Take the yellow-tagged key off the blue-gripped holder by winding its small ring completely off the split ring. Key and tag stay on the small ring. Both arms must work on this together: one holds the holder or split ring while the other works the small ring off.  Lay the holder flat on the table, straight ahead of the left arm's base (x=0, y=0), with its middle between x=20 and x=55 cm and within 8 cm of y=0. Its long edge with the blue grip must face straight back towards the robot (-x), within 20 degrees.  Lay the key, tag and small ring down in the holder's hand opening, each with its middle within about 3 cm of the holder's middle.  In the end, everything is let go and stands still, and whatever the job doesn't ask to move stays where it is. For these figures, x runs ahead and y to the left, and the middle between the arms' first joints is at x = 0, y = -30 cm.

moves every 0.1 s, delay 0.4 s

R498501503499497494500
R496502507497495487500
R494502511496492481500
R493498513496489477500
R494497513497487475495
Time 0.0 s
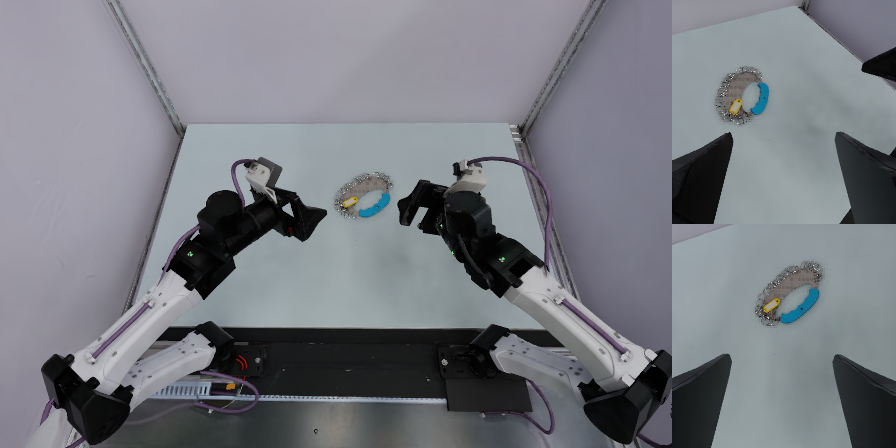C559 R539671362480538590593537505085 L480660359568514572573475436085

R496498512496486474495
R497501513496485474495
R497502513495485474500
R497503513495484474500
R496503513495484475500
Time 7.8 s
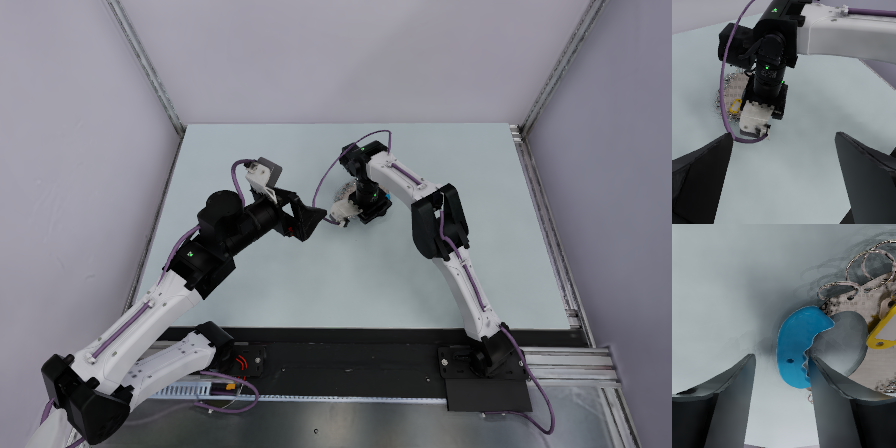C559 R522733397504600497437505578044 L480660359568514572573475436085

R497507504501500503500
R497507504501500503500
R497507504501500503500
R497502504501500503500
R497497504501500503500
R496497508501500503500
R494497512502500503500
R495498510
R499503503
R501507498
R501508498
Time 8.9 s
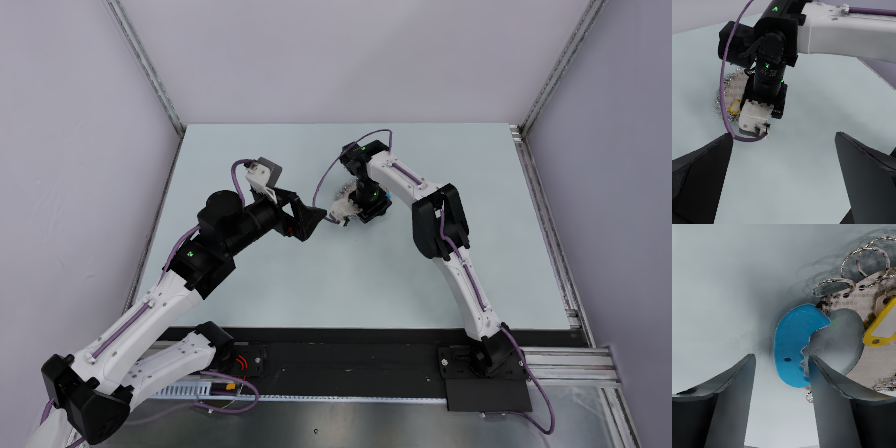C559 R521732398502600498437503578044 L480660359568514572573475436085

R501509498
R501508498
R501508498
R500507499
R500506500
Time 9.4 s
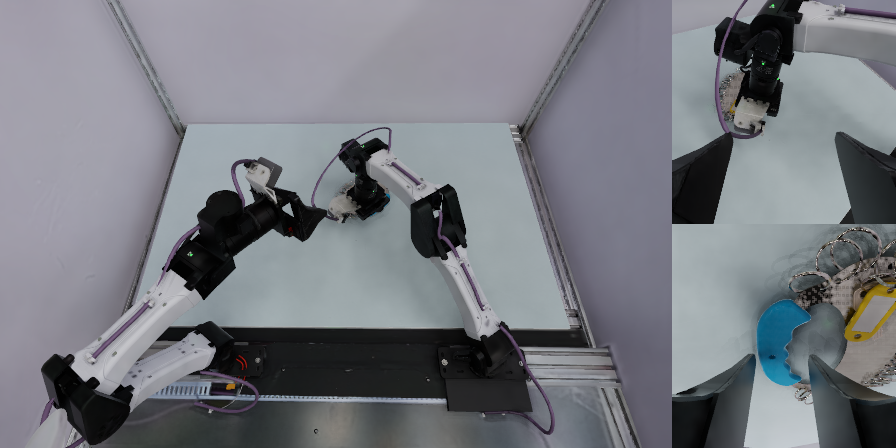C559 R520732401501600500437501578044 L480660359568514572573475436085

R500506500
R500505500
R500505500
R500502501
hold
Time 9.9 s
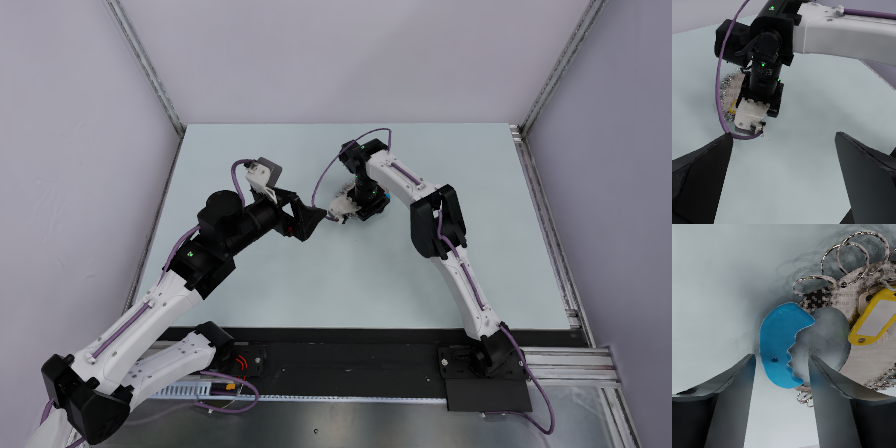C559 R521733400502600499437502578044 L480660359568514572573475436085

hold
hold
hold
hold
R500500499500500500460
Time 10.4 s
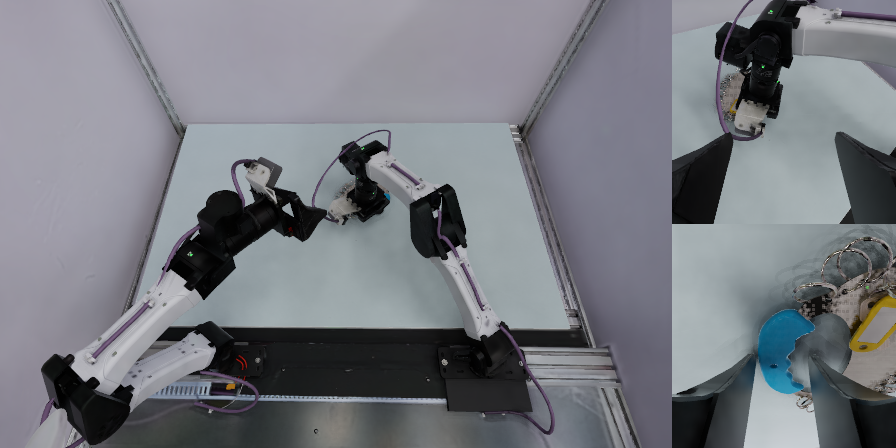C559 R520734400501600499437501578044 L480660359568514572573475436085

R500500499500500500460
R500500499500500500468
R500500499500500500474
R500500499500500500474
R500500499500500500474
hold
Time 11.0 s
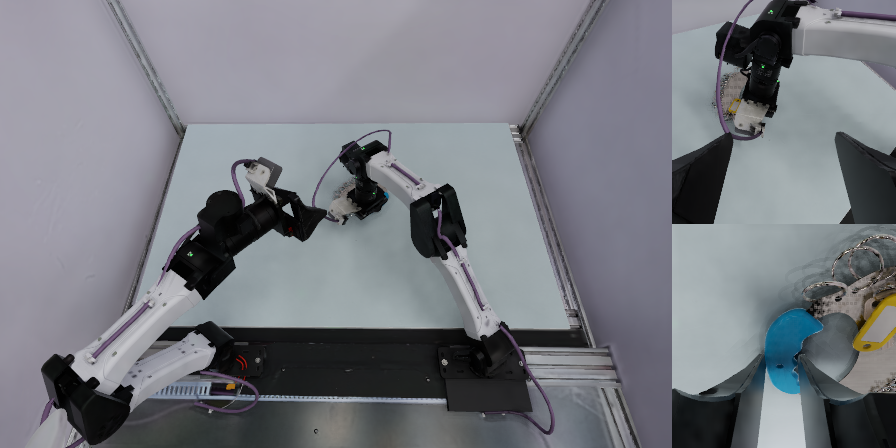C559 R520734400501600499437501578027 L480660359568514572573475436085

hold
hold
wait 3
R503498493499508500490
R506496487499516500490
R507496482499524499490
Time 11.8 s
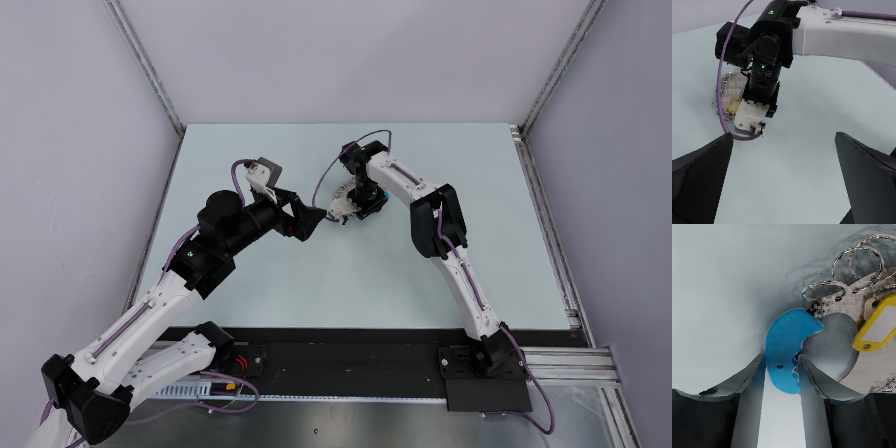C559 R520734400501600500437501578027 L480660359568514572573475436085

R507496479499528499490
R505496478499531499490
R506496477498532499490
R505495477498532500490
R503495475498532500490
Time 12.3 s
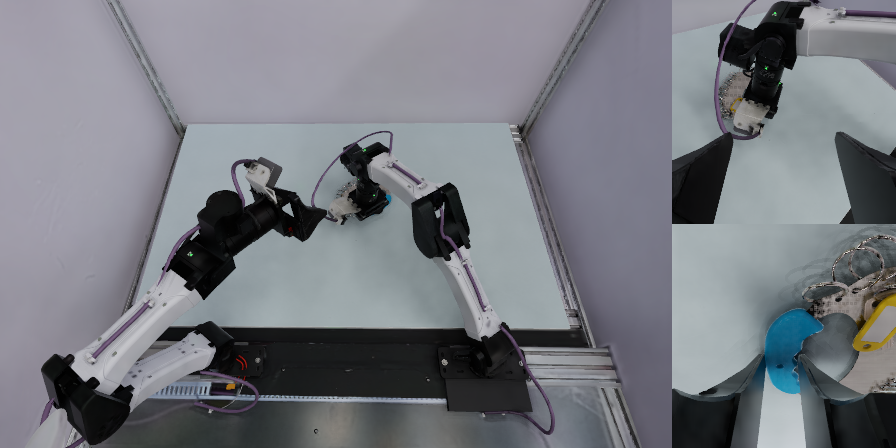C559 R522735399501600500446500584027 L480660359568514572573475436085

R503495474498531500490
R502495474498531500490
R501495474498531500490
R500495474498532500490
R500495474498532500490
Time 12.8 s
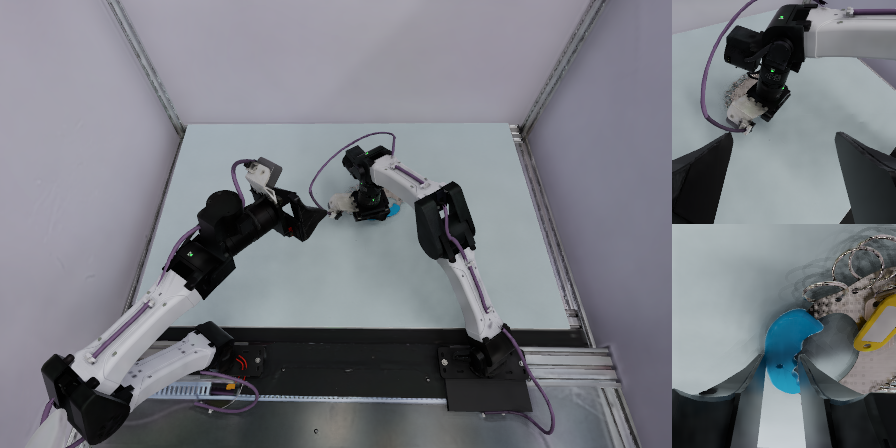C559 R524735393501600501477500597027 L480660359568514572573475436085

R499495474498532500490
R500495474498531500490
R499495474498531500490
R499495474498531500490
R499495475498532500490
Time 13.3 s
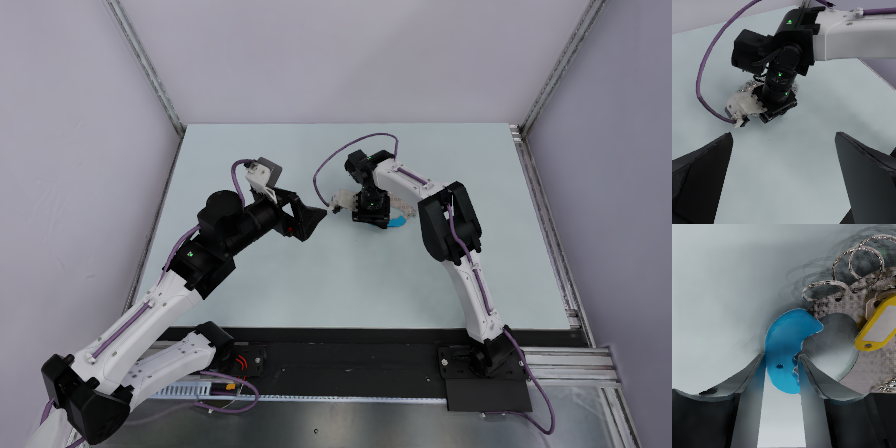C559 R526735387501600501511499599027 L480660359568514572573475436085

R499495475499532500490
R499495476499531500490
R499494476499531500490
R498494478499530500490
R498494483499524500490
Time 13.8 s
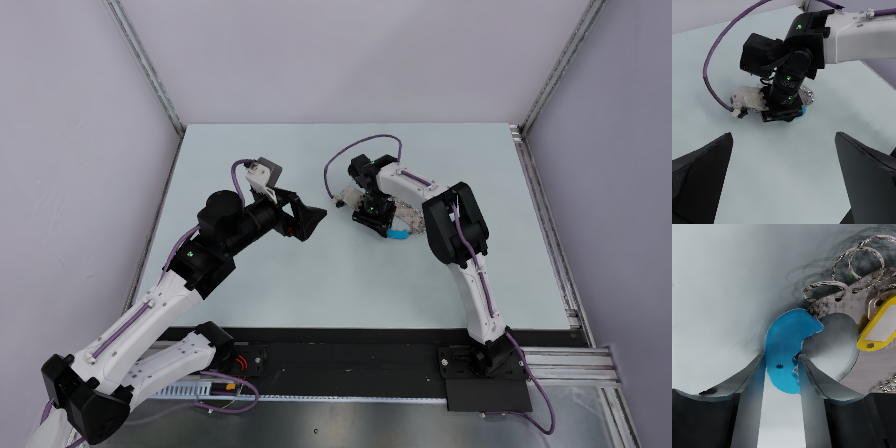C559 R527734380501600500543500590027 L480660359568514572573475436085

R498494485499521500490
R498494487499519500490
R499494486500519500490
R499494488500516500490
R499496489500518500490
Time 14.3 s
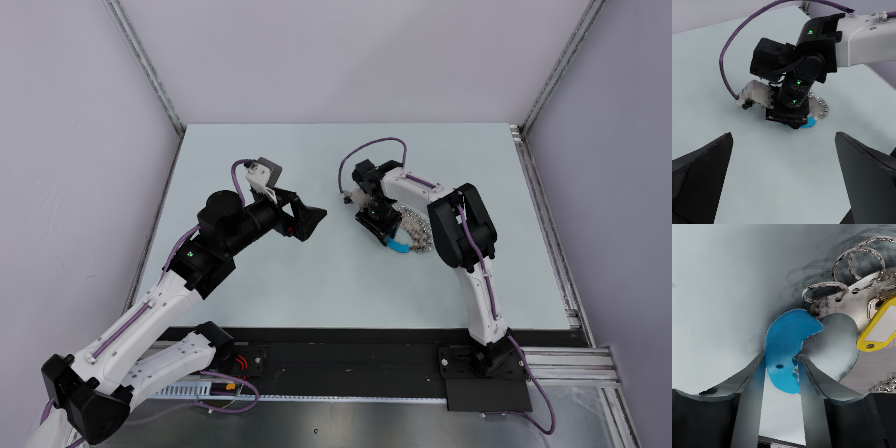C559 R528734374501600499569500573027 L480660359568514572573475436085

R499497491500520500490
R499497493500516500490
R500497494499512500490
R499497496499507499490
R499497496499505499490
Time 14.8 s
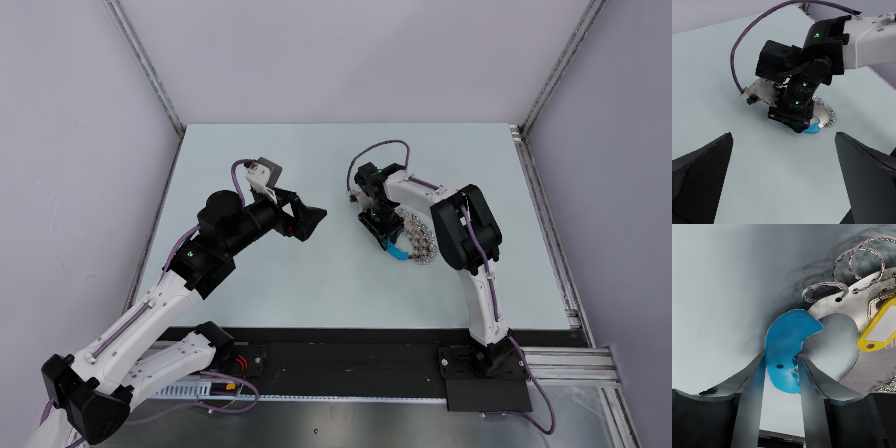C559 R528734371501600499581500559027 L480660359568514572573475436085

R498497496499504500490
R499497497499504500490
R500497497499503500490
R500497497
R500497497
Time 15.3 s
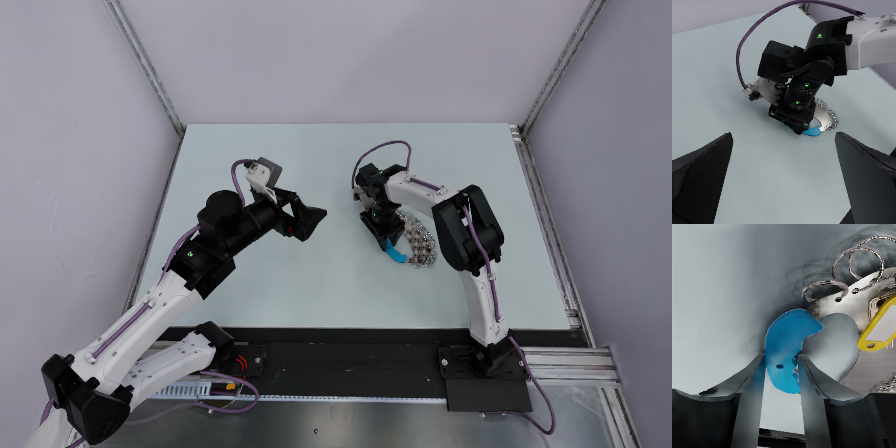C559 R528734370501600500586500551027 L480660359568514572573475436085

R500497498
R501497499
R501497500
R501497501
R500497502
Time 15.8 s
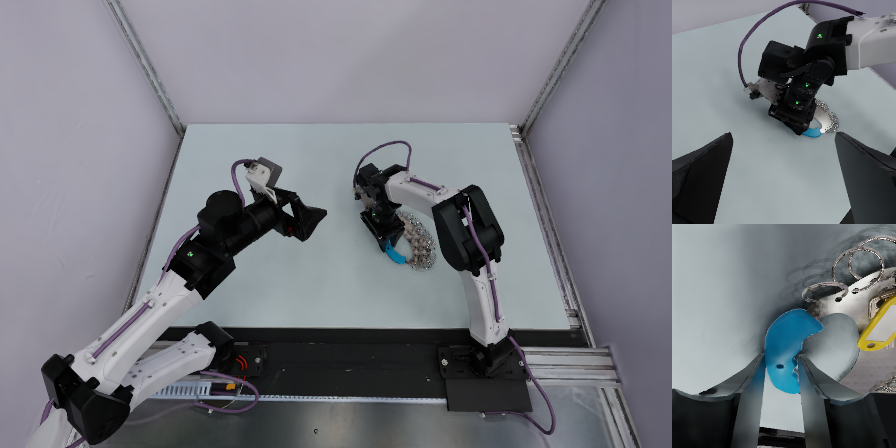C559 R528734369500600499588500548027 L480660359568514572573475436085

R500497502
R500498502
R500498503
R500498503
R500498503
R500498503
R499498503
R499498503
R499498502
R499498503
R499498502501500500514
R499498502501500500512
R499498502501500500511
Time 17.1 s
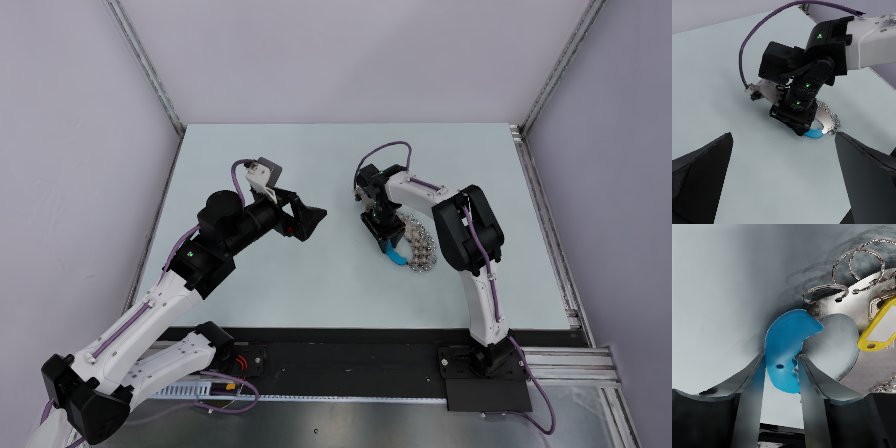C559 R528734368501600497588501548027 L480660359568514572573475436085

R499498503
R498498503
R498498503
R499499503
hold
hold
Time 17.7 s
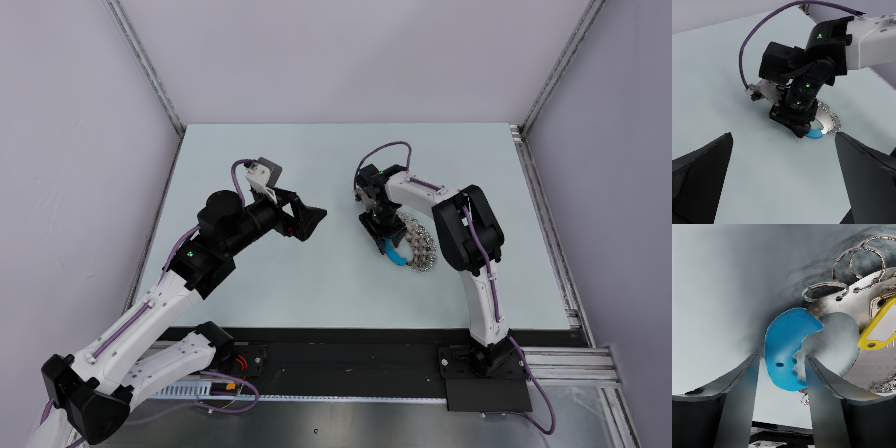C559 R528734368501600497588501548038 L480660359568514572573475436085

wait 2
R499498501507500504500
R499496501514501508500
R499496500520501511500
R497496503524500514500
R492501510526500515500
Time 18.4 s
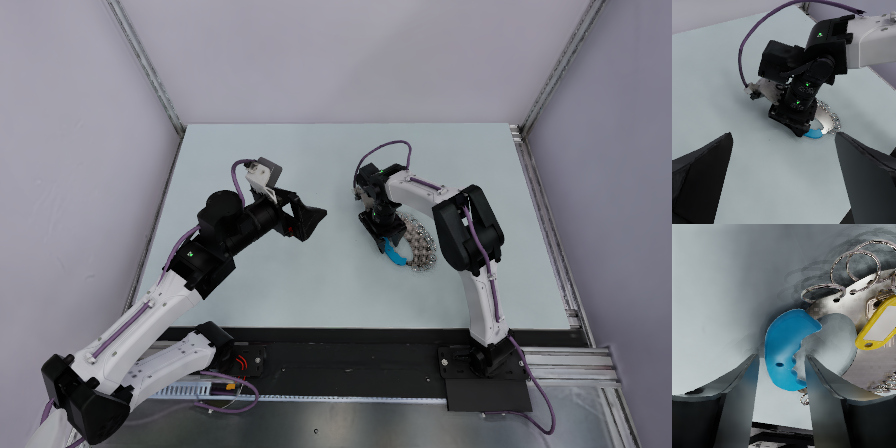C559 R528734369501600498588500548038 L480660359568514572573475436085

R489505512527500516500
R488506513527500516500
R487505513528500516500
R486502514528500517500
R485500515529501517500
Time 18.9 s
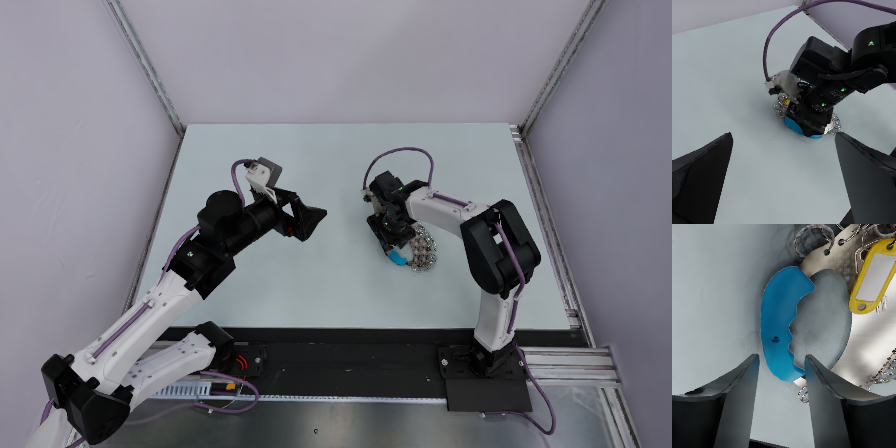C559 R531730365490598519588500548038 L480660359568514572573475436085

R485499515529501518500
R485498515530501518500
R485497515530501519500
R486498513529500518500
R488499511528500518500
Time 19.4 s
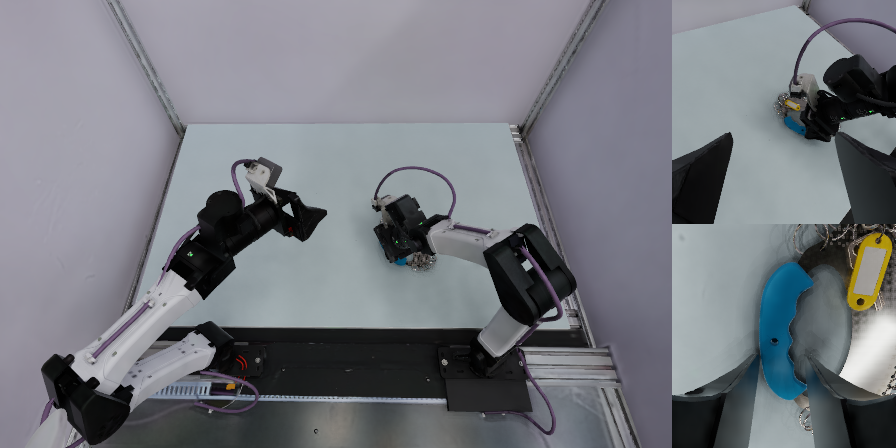C559 R532732364476586544587499549038 L480660359568514572573475436085

R500500500500500500500
R500500500500500500500
R500504500
R502504500
R500504502504501503500
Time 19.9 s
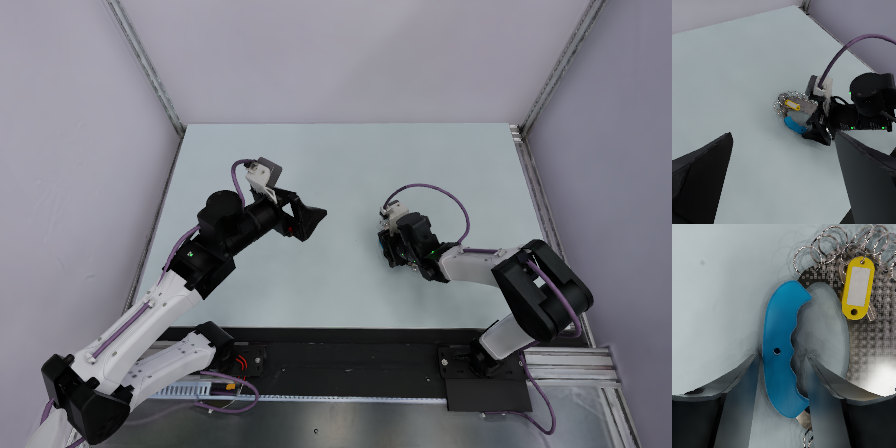C559 R530731366467571562587499548038 L480660359568514572573475436085

R498503503507501505500
R496503505511501507500
R495500508513501509500
R492496511516501510500
R490495513517500511500
R489495512517501511500
R489497511516500511500
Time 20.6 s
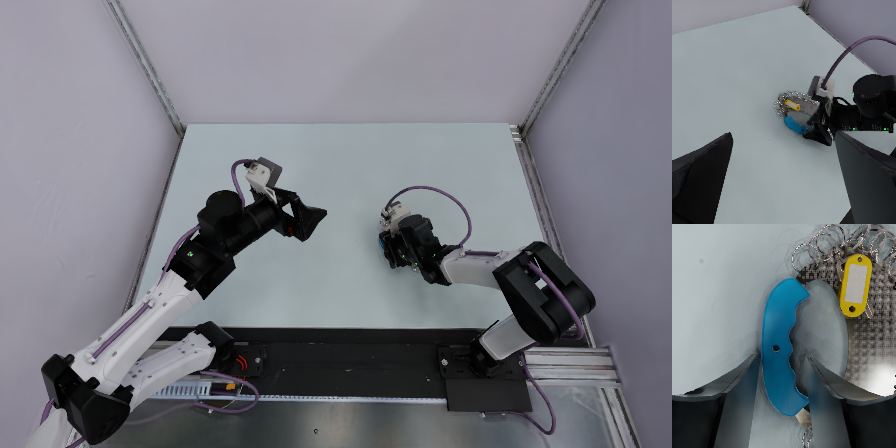C559 R531732365466568565588499548038 L480660359568514572573475436085

R491499508512500508500
R492498506509500507500
R493498504506500505500
R495501501504500503500
R497506498
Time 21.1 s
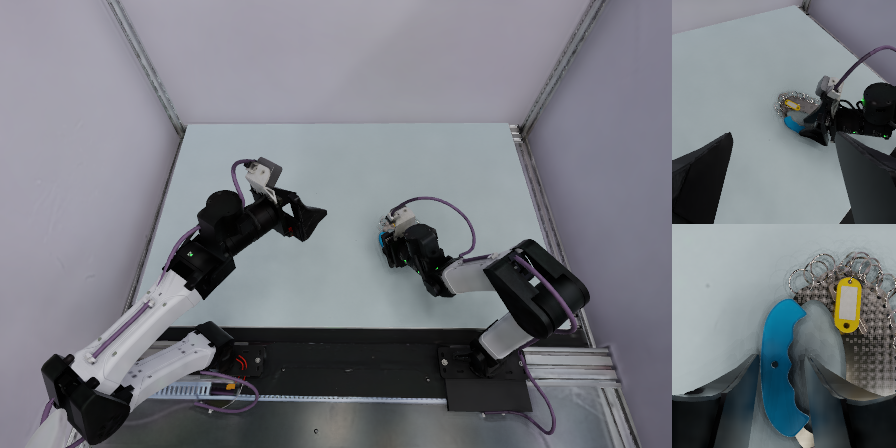C559 R529730368461554575588499547038 L480660359568514572573475436085

R498507497
R499507497
R498502500
R497497502502500503500
R497496502
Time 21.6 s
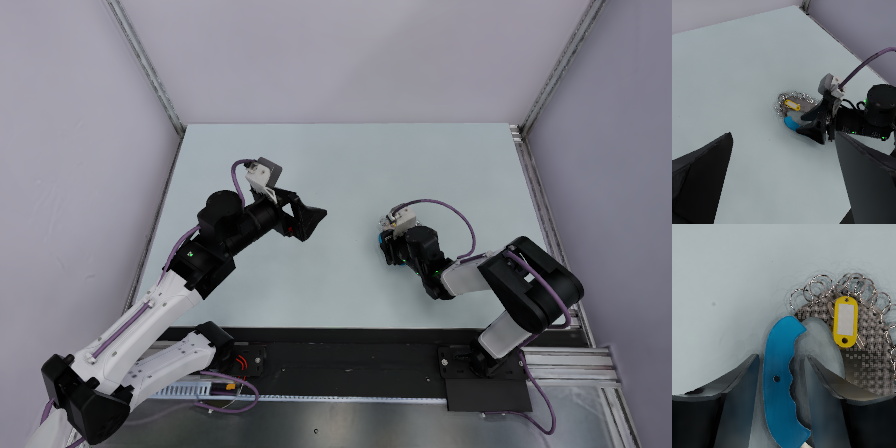C559 R528729370459548578588499547038 L480660359568514572573475436085

R499497501
hold
hold
R501502499
R501502499
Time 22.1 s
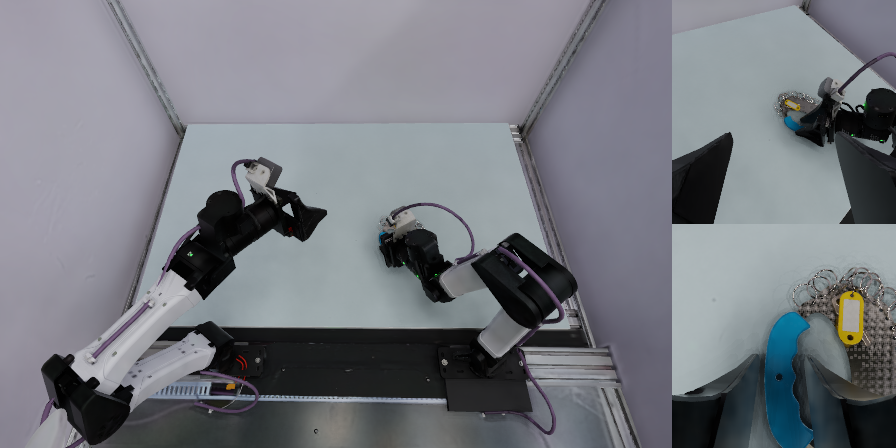C559 R528730370459547578588500547038 L480660359568514572573475436085

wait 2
R500503499
R500505499
R500506499
R499507499
R499505500
R498505500
R499505499
R500505499
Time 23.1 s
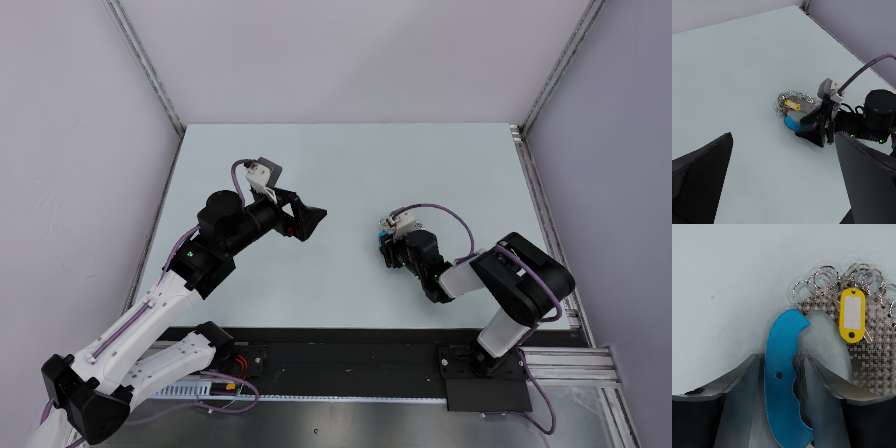C559 R528731369459547578588500547038 L480660359568514572573475436085

R500505498
R500505498
R500505497
R500505497
R501505497
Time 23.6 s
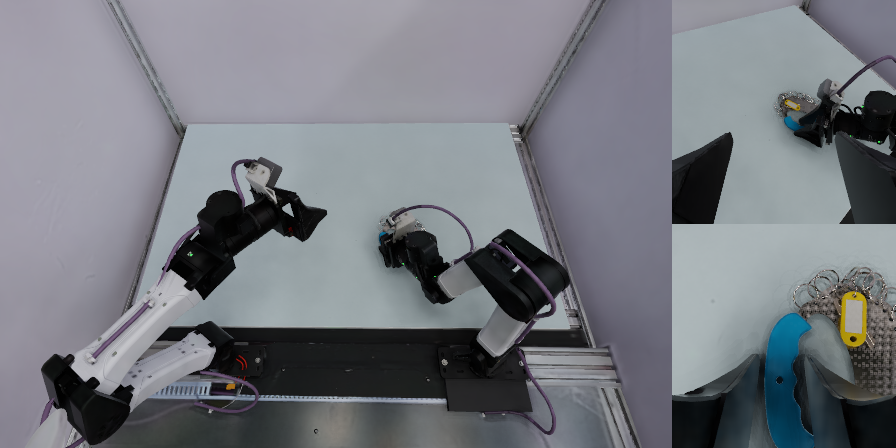C559 R527731370458545579588500547038 L480660359568514572573475436085

R501505497
R501505497
R501505497
R501505497
R501505497
R501505497
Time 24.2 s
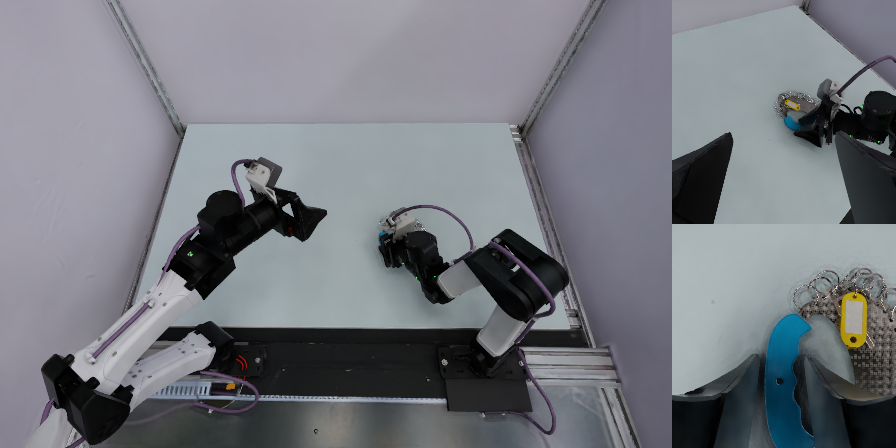C559 R527731370458545579588500547038 L480660359568514572573475436085

R501507497
R501509497
R501509498
R502509497497500498500
R503509496497500498500
R504509495496500497500
R504509495496500497500
R504509496496500497500
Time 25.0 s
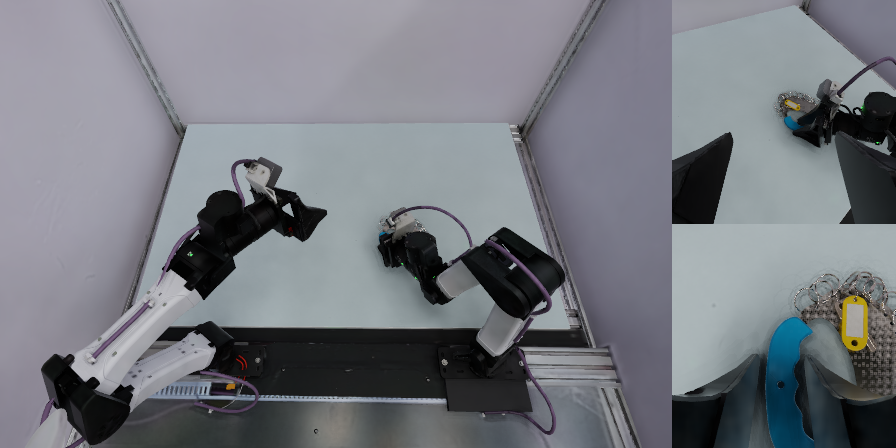C559 R527731371458543580589500546038 L480660359568514572573475436085

R504509496496500497500
R503509496497500497500
R503508496497500498500
R503507497497500498500
R503507497497500498500
R503507496497500498500
R503507496497500498500
R503507497497500498500
R503507497497500498500
R503507497497500498500
R503506497497500498500
R503507496497500498500
R503507496497500498500
R503506497497500498462
R503506497497500498462
R501506496497499499473
R501506496497499499473
R501506496497499499473
R501506496497499499490
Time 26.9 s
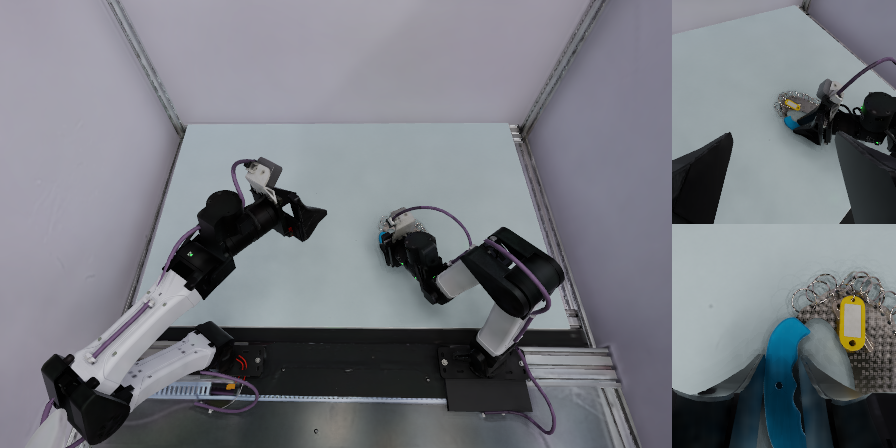C559 R527731371459543580589500546027 L480660359568514572573475436085

R501506496497499499490
R501506496497499499490
R501506496497499499490
R501506496497499499490
R501506496497499499490
R501506496497499499490
R501506496497499499490
R501506496497499499490
R501506496497499499490
R501506496497499499490
R501506496497499499490
R501506496497499499490
R498485497496503499490
R496465498495508498490
R492454496492515497490
R488445498493520497490
R487441505497526500490
R489439511500530501490
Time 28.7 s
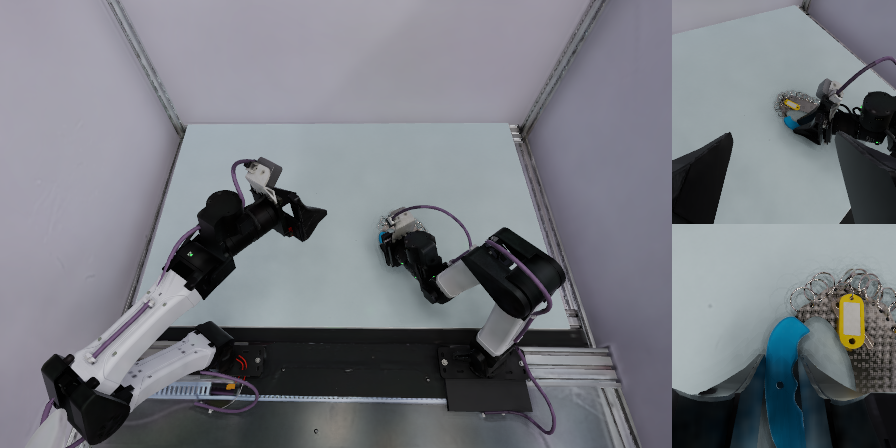C559 R527731370460547579589499545027 L480660359568514572573475436085

R492441512503532504490
R493442513504533505490
R492446514504533507490
R491451514503533507490
R490455515502533508490
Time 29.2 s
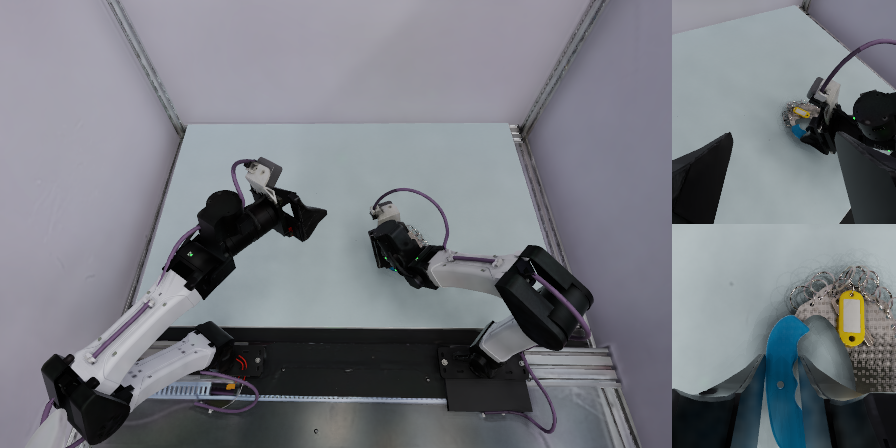C559 R523724363482569570595495530027 L480660359568514572573475436085

R490457514502532508490
R491458515502531510490
R492459514502531510490
R493461514502530511490
R493462515502530513490
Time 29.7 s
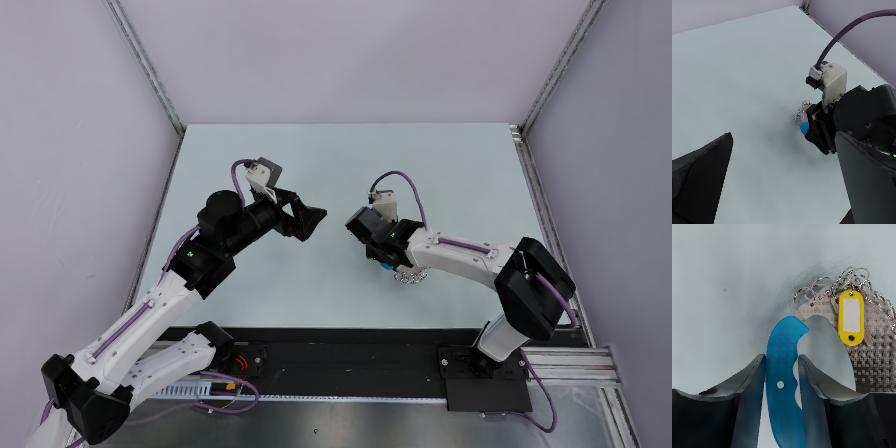C559 R522715361508577563600492498027 L480660359568514572573475436085

R495465515501529514490
R496467515500529516490
R497469517499528517490
R496471517499527518490
R496472518498525519490
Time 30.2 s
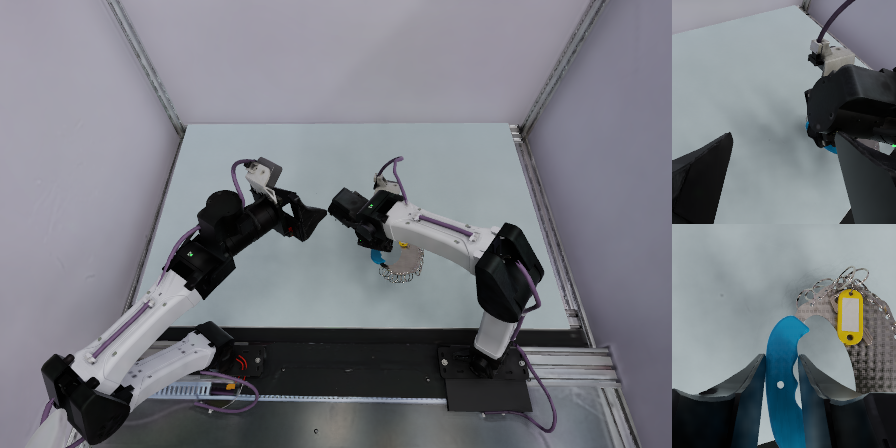C559 R520707359525584548594492467027 L480660359568514572573475436085

R495473519498524520490
R495474521498523521490
R496475522498522521490
R496477522499521522490
R497477522499520522490
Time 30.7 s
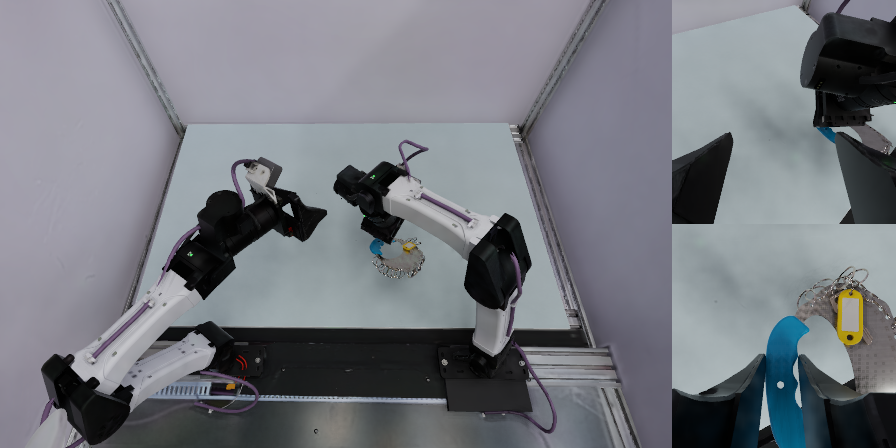C559 R523702360529591528579494439027 L480660359568514572573475436085

R497478522499519523490
R498477523500518524490
R499478524500517526490
R500479524500517527490
R501479524501514529490
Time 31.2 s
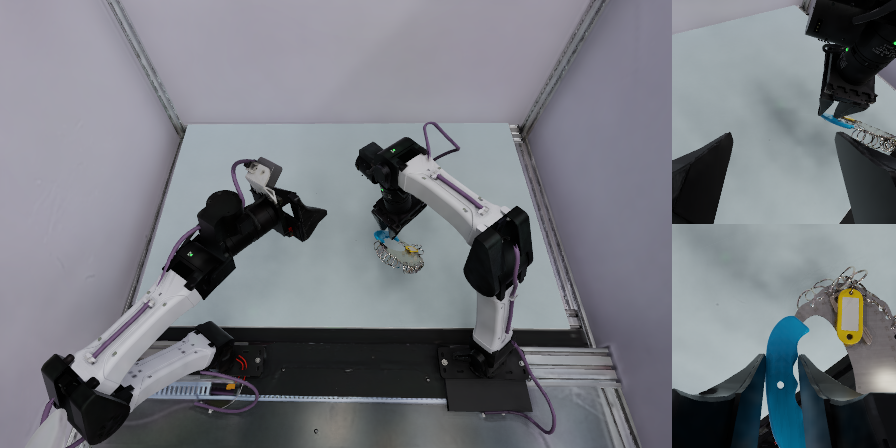C559 R527698361520598507560494420027 L480660359568514572573475436085

R502479522501512530490
R503479520502509531490
R502477522504507532490
R501476522506505533490
R501477523508504533490
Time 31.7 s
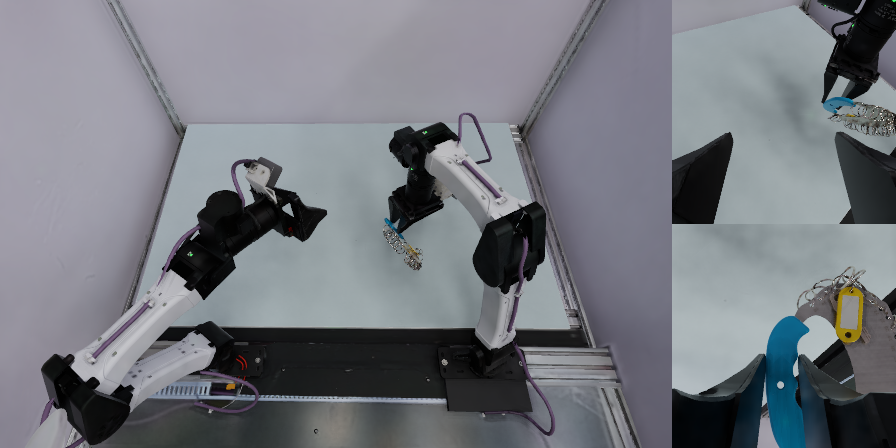C559 R532697363498599490541491409027 L480660359568514572573475436085

R501479523508502533490
R501481524510501531490
R499483524511500527490
R499489521510500524490
R499492520509500522490
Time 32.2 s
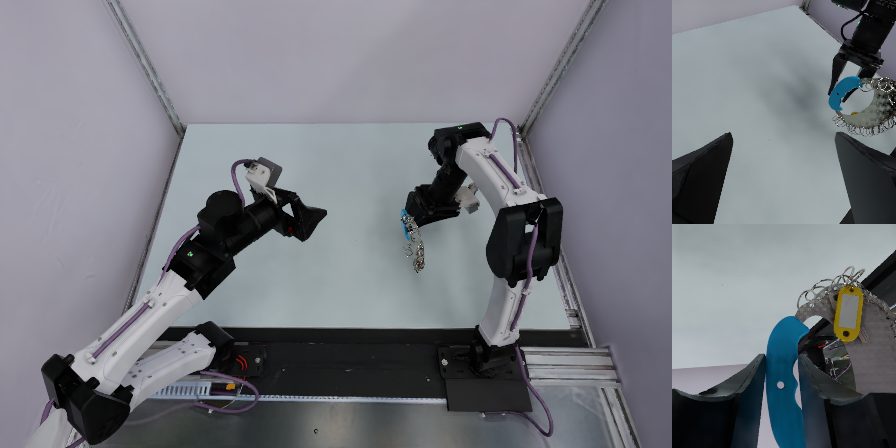C559 R538697364468592477529486405027 L480660359568514572573475436085

R501492519508500522490
R501491519510501518490
R500490517510500516490
R500490515510500515490
R499489515510500512490
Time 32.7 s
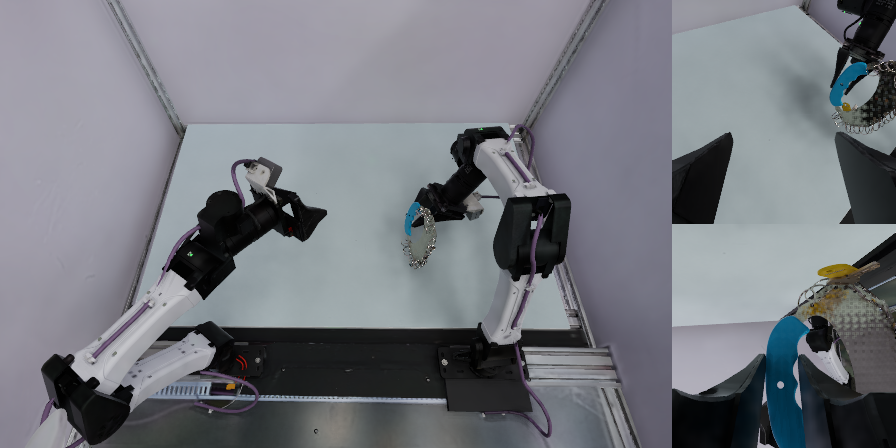C559 R540695366446580474529489405027 L480660359568514572573475436085

R500490515510501510490
R499489514511501507490
R499488514512501506490
R500488514512502505490
R500489514512502505490
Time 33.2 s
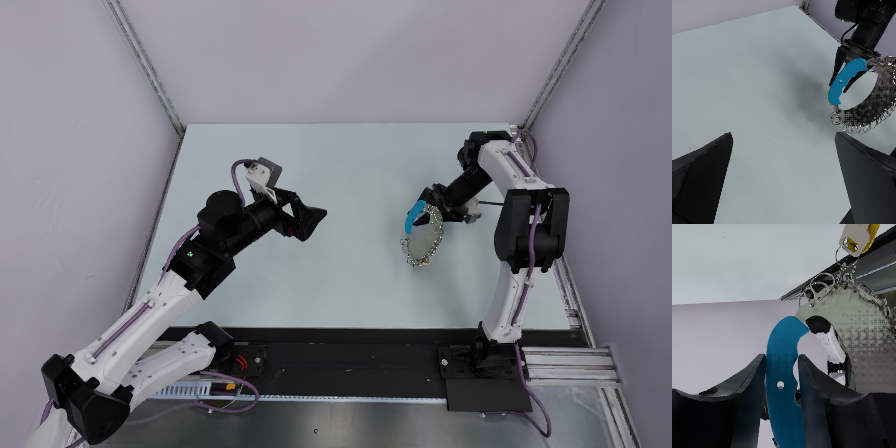C559 R541696367436572472530490405027 L480660359568514572573475436085

R500490514511502504490
R500491512511501503490
R499492509509500502490
R499492506508500501490
R500493504506500500490
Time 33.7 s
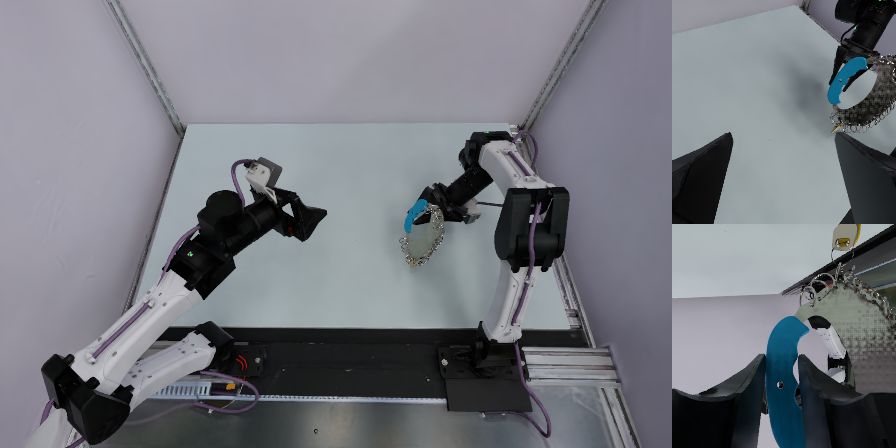C559 R541696368434570474529492405027 L480660359568514572573475436085

R500494502504500500490
R500497501
hold
hold
hold
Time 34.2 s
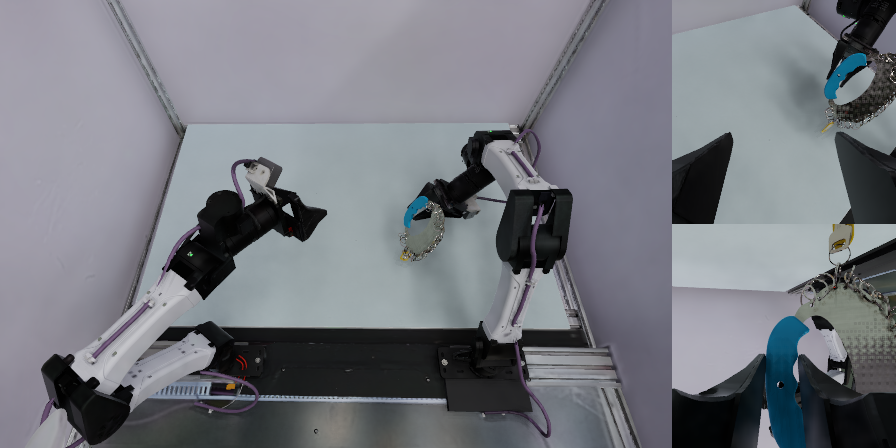C559 R541694370432570480529501404027 L480660359568514572573475436085

hold
hold
hold
hold
hold
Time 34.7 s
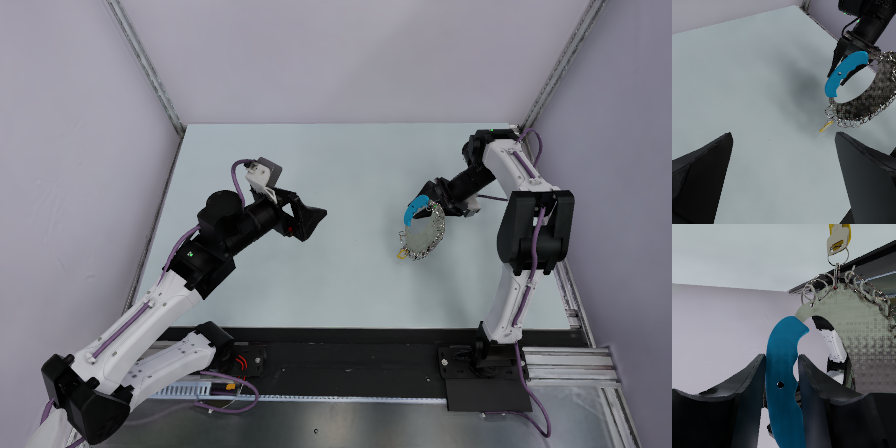C559 R541693370432571481529502404027 L480660359568514572573475436085

hold
hold
hold
hold
hold
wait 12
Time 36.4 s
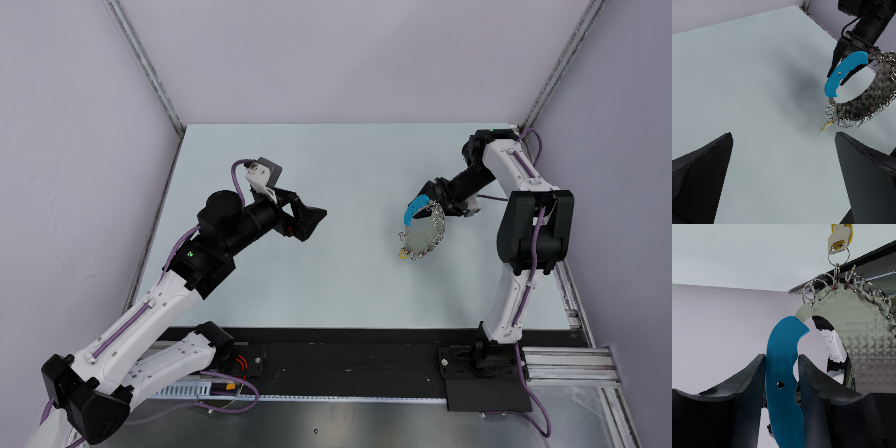C559 R541693370432570481529502404027 L480660359568514572573475436085

R497497497504496496490 L506512507503506503484
R493493495509491493490 L512524514506512506484
R493493495510490493490 L513525515506514506488
R490491491513486492490 L517533517507518507484
R489490488515484491490 L521528514510522506485
R492490489514486492490 L518516509512519503489
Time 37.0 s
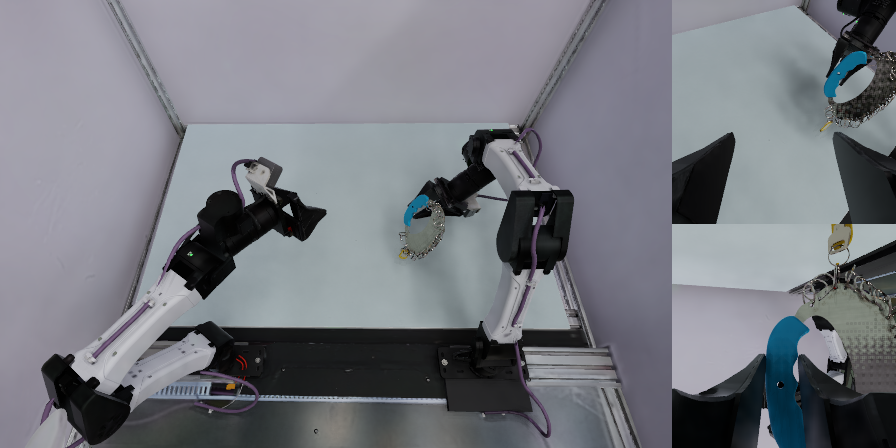C559 R541693371432571481529502404027 L480661359569514571572476435075

R493488488516484494490 L520516508513522503486
R494485487518482495490 L522518508513524502487
R496485489516485496490 L518513507512520502490
R495484488518482497490 L520521506511522502488
R495484487518480497490 L523520503512524501489
